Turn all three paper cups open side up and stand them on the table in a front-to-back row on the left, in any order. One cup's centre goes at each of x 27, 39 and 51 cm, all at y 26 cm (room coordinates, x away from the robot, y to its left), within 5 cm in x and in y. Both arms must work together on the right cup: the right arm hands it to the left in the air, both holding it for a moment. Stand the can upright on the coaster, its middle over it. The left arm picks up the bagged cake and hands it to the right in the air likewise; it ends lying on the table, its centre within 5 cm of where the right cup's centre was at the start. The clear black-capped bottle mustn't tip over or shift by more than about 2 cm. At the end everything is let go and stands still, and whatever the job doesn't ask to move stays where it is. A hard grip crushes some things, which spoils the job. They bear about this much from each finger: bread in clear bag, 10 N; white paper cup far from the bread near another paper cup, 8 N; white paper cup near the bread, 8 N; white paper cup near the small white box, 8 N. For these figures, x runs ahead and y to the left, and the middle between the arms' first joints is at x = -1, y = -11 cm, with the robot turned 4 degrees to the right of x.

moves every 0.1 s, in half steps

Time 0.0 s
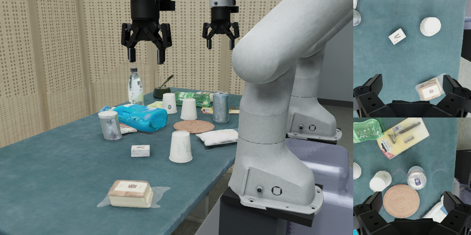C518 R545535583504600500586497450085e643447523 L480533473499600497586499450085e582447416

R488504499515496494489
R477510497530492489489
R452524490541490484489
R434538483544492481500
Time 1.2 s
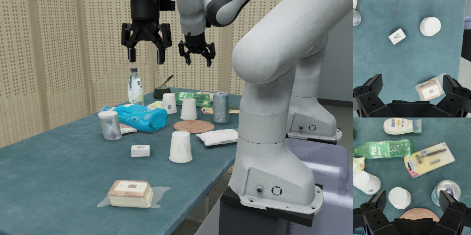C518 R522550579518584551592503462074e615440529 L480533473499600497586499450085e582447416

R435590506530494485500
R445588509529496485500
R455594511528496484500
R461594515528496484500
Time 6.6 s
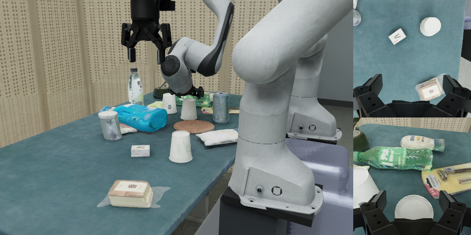C518 R516585593524552582596499473074e569454557 L480533473499600497586499450085e582447416

R512558532
R505548517
R499536507 L499500503501498497500
R495528502 L498500505502496495500
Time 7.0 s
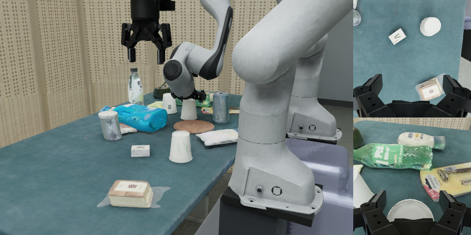C518 R518589596525552582596498472074e567456559 L480533473499600497586499450085e582447416

R494522501500502504474 L493502514503488488500
R494522501500502504474 L490504522506480480500
R494522501500502504474 L489508529509474470500
R494522501500502504488 L486510532510470463500
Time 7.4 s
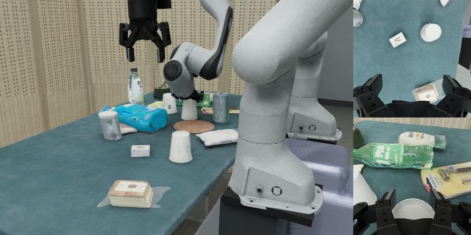C518 R518590596524553582596499472047e567456560 L480532476505600501590495457085e579446418

R496520502 L485512535510466458500
R496518502 L485510535511466456500
R496502502 L486510537511464456500
R496490500 L487508536512464458500
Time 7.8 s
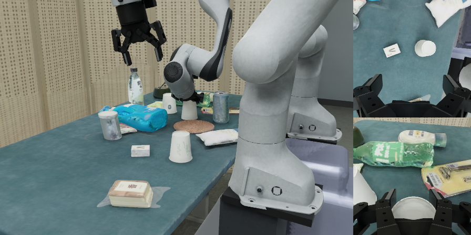C518 R518591597523553582596500472047e566457560 L479533480521598508594482470085e569442422

R493460494488502503500 L490508537510466458500
R493432488479504507500 L494506535510466458500
R490406476464504512500 L496506537510466458500
R489380470456502515500 L496504537513466459500
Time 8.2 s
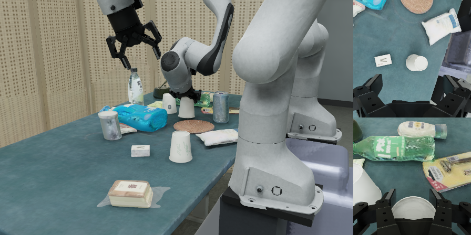C518 R515590595524561575595501469047e570454560 L478535485536592518593467485085e559440426

R491368460455500517500 L498504536513466459500
R496370451456498519500 L498504536513466459500
R500386439456498519500 L500504535513464459500
R497402429456498519500 L500504535513464459500
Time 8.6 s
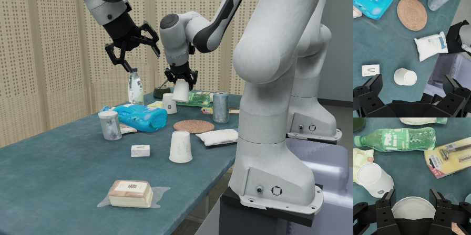C518 R509573588517583553594503465047e589443549 L479535490548581532586449499085e552439430

R492418423456498519500 L500504535513466459500
R487430421454496520500 L502504534513466459500
R482440418454496520500 L503504536513466459500
R478444416452498521500 L503504536513466459500
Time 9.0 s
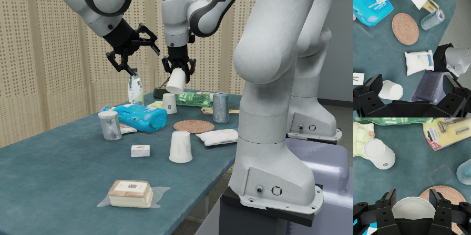C518 R505564576509595530593503462047e598440541 L479536495555570546575434510085e546439432

R477450412452498521500 L504504533513466459500
R473452407453498523500 L505504533513466459500
R469454404453496523500 L509506531513466459500
R466456403453496523500 L511506530513466459500
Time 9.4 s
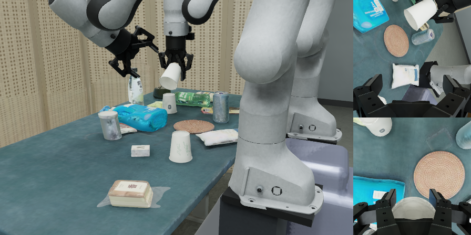C518 R500560563500600504591502459047e602440539 L480536500558557558560422517085e542439433

R462458403452496525500 L513506529513466459500
R459460402452496525500 L513506529514464461500
R459462402452498525500 L513504529515464460500
R459464400450498526500 L513504529515464460500
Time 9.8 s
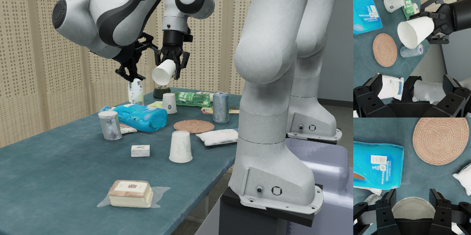C518 R494557552490598481590501457047e603440539 L481537504556545569544413521085e540440434

R470470426465496520500 L510502518511474471500
R470476432469494518500 L509502516510476472500
R470478432469496518500 L507500516510478474500
R468480431467496519500 L505500517510476474500
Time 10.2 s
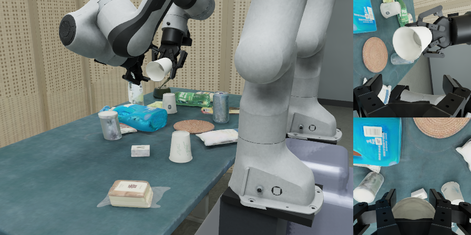C518 R490554541481591463589500454047e602440539 L483538508552534579528407522085e539440434

R476484445476494515500 L505502511509482481500
R477484451478494514500 L504502509507484482500
R477484453478494514500 L501502508508486483500
R478482455476494515500 L500500509508486483500
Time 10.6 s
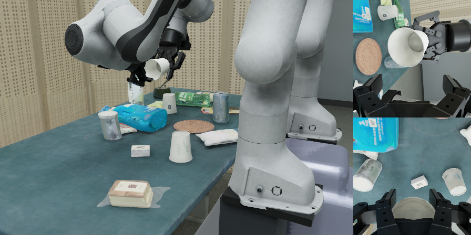C518 R487554536476586454588499453047e601440540 L484538509549529582520404522085e539440434

R482482458478494514500 L500502509507486486500
R482482460480494513500 L501502506507488486500
R484482463482494514500 L500502504506488489500
R484480463479494516500 L500502504506490489500
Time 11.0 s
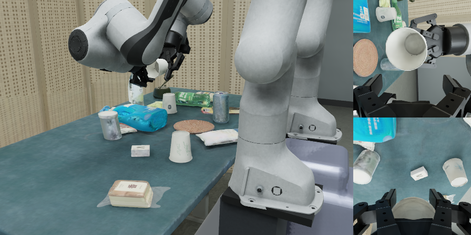C518 R486554533473581447588498453047e599440541 L484538510547526585515403521085e539440434

R483480462475494518500 L498502505506488489500
R485482465477494517500 L498502505506490489500
R486484473484494514500 L499502503505492491500
R488484477490494511500 L498502501506492493500
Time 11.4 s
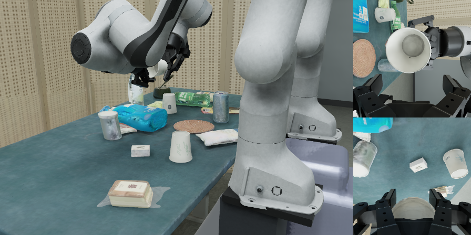C518 R485554531471575441588497453047e598440542 L485538511545524586512403520085e539440434

R489480479494494511500 L496502502504494494500
R490478478494494511500 L496500502504494494500
R490478478494494511500 L498502501504496494500
R495482483497494508500
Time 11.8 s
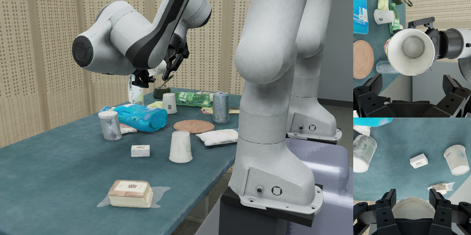C518 R484552529470573438589498454047e597441542 L484538511544522587510402519085e538440434

R498488490498496505500
R500492496
R502496499
R503498501
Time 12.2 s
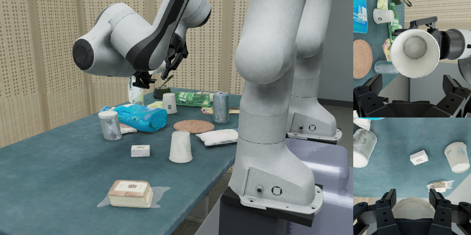C518 R483551528469572437590499455047e597441542 L484538511544521588508402519085e538440434

R504498500
R504498500
R504498500
R504498500
R504498500
R504498500
R504498500
R504500500
R504500500
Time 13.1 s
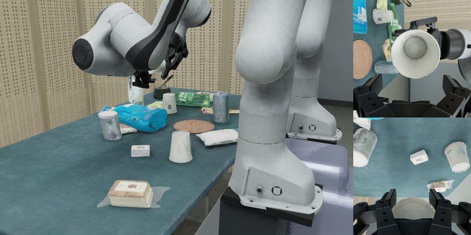C518 R483551528469572437590500456047e598440542 L484538511544520588509402519085e538440434

R504502500
hold
hold
hold
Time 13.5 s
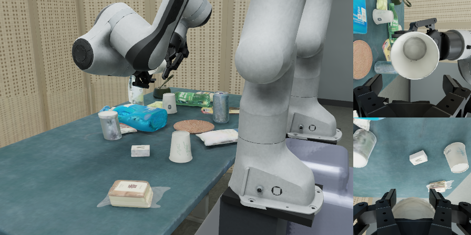C518 R484551528469572437590499456047e598440542 L484538511544520588509402518085e538440434

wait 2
L506502513
L511504526
L511506545
L512510558
L510516559
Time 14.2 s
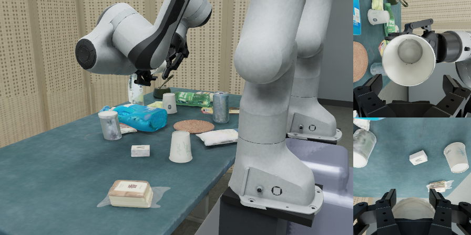C518 R484551528469572437590499455047e598440542 L485537516544518588508402516085e538440435

L505522550
L493522540
L486520532
L482518528
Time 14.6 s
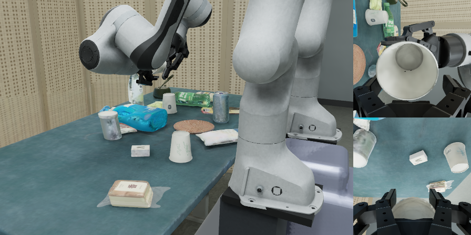C518 R484551528469572437590499455047e598440542 L486538521544518588508402516085e536440437

L483516527
L486516528
L486516528
L485516526
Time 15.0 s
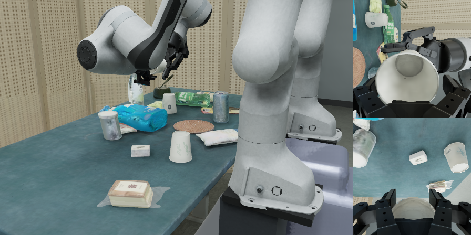C518 R484551528469572437590499455047e598440542 L484538523544518588508402516085e534441438

L487516521
L490514517
L493514514
L497512512
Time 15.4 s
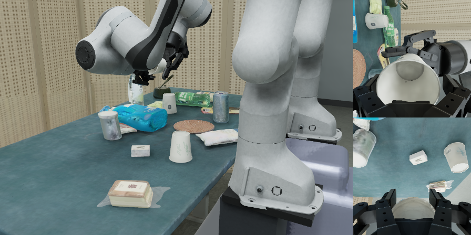C518 R484551528469572437590499455047e598440542 L483539524545518588508402516085e533441439

L497512512
L497512512
L499510512
L499506507
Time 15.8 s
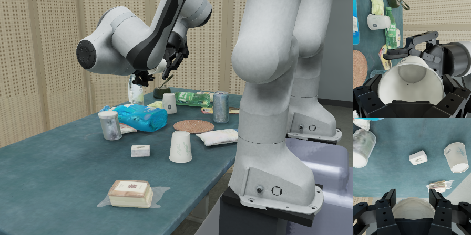C518 R484551528469572437590499455047e598440542 L483540526544520588509402518085e533441440

L499504503
hold
hold
hold
hold
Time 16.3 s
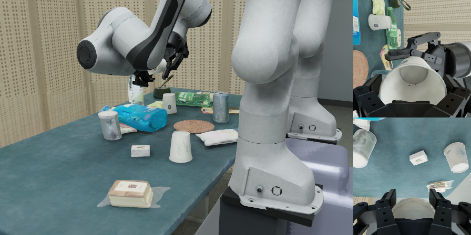C518 R484551528469572438589499455047e598440542 L483540526544521587509402518085e532441440

L497498499500498500481
L498498501500498500481
L498498501500500500481
L500498500500500500495
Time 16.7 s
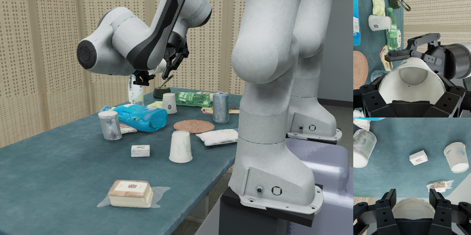C518 R484551528469572438589499455047e598440542 L482540526544521588509402519066e532441440

hold
hold
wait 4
R500500500500500500527 L500498500
R500500500500500500527
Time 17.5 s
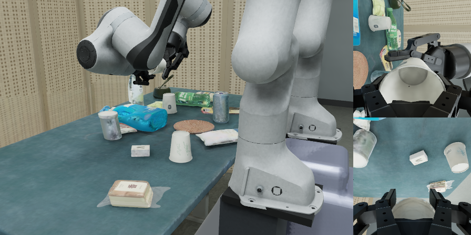C518 R484551528469572438589499455053e598440542 L482540526543521588509402519066e532441440

R500500500500500500526
R500500500500500500515
R502494505 L493496488
R506486513 L487494475
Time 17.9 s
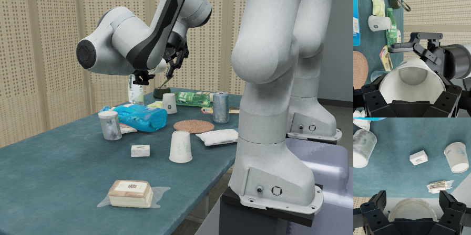C518 R483551529469572438589500455074e598440542 L482540526543521588509402519066e532441440

R510478528508500499500 L471492449493500503500
R517470543515498494500 L461492425485500506500
R522466549520496491500 L455492413481500506500
R522468556526496489500 L451492408474500511500
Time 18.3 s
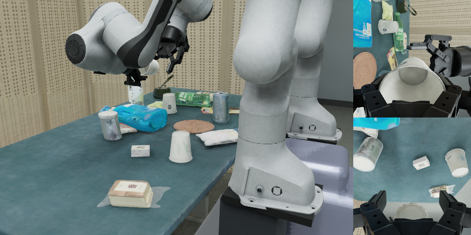C518 R484548534470577443589501454074e601440541 L475540518541527587510404525066e533441438

R522472560529494487500 L452496410469500514500
R521480558530494485500 L456498414465500515500
R520488561532494484500 L455502417463498516500
R518494562532494484500 L453508418463498514500
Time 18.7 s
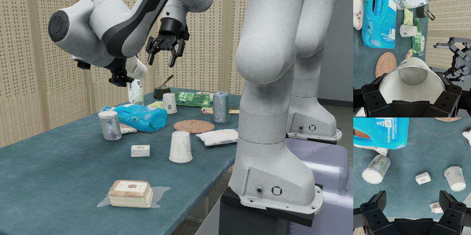C518 R486544544476587457590503456074e604439539 L466541506537544582516410541066e536440435

R516498563532494484500 L451512419464498513500
R515502563532496484500 L450518419464500513500
R513506564534496483500 L447526418463500514500
R512508562534496483500 L446528421463500514500
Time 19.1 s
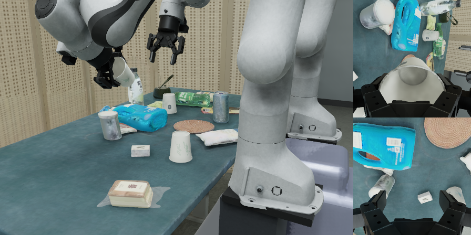C518 R487544553482594473590505457074e605439539 L458544496532560573521420556066e537440434

R510512563534494483500 L445534424463500514500
R506516565533494481500 L443538425463500514500
R505520566531496482500 L444542426464500512500
R500526565531496482500 L442552427462500512500
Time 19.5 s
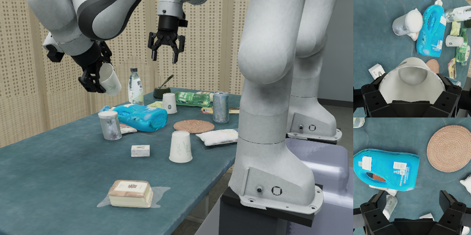C518 R489544563489599490591506460074e604439539 L449548486525574562525433570066e536440434

R498532566533496481500 L440560428462500512500
R498536564531496480500 L440562432462500512500
R495538563531496480500 L441568434461500511500
R494540566532496479500 L442572438461500511500
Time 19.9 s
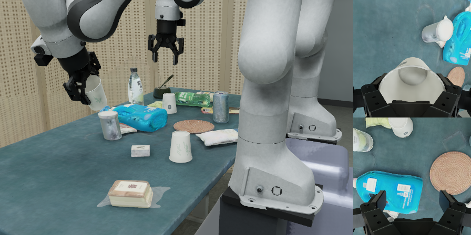C518 R490547572496600508592507462074e600440541 L440556477518586548528449581066e532441436

R495540563531496480500 L445572443461500511500
R495542563531496480500 L449578448461500511500
R495544563532496479500 L451582452461500511500
R495544563533496481500 L455582456462500512500
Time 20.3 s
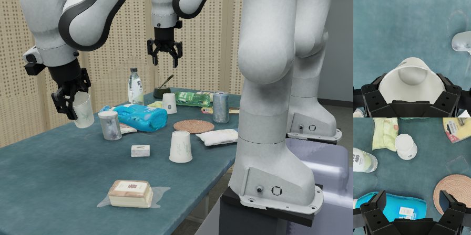C518 R490551581503597525593507464074e595441545 L433566469511594532528466590066e526443439

R494548561533498481500 L459588461462500512500
R496550561533498481500 L465592465462500512500
R494550557532498479500 L471592469462500512500
R493556560537496480500 L478598475464502512500
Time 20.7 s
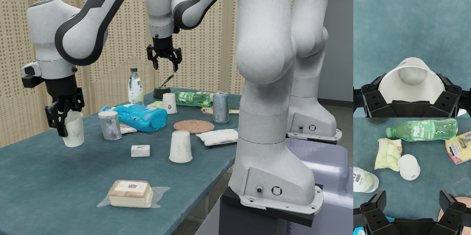C518 R490556588509591540594506466074e590443548 L428577465505599516527483595066e519446443

R493562564541496478500 L485600476464502512500
R493554549533498481500 L491578480473502508500
R492562552535498480500 L496560482482502504500
R493568560541498478500 L496544482488504503500
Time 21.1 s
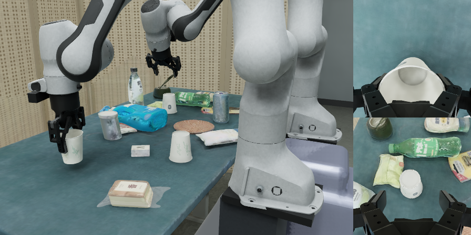C518 R491563596515580558595505468074e581447553 L426591465501600503527497596066e512450448

R493554549534498483500 L496524480492504501500
R493560544534498483500 L494510481495504502500
R492558543534498483500 L495504485495504502500
R495554544534498483500 L496502486495504502500
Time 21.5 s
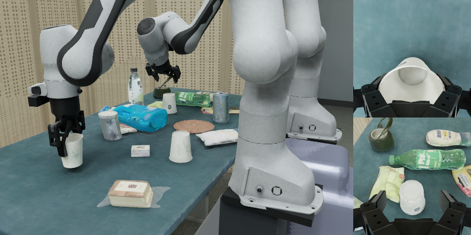C518 R491570601520569570595503469074e572452555 L426592464501600502527498596066e510451449

R493544534527498486500 L496502486494504501500
R491540530523498488500 L498502486494504501500
R493534529521498489500 L499502487
R495528528521498489500 L499502494
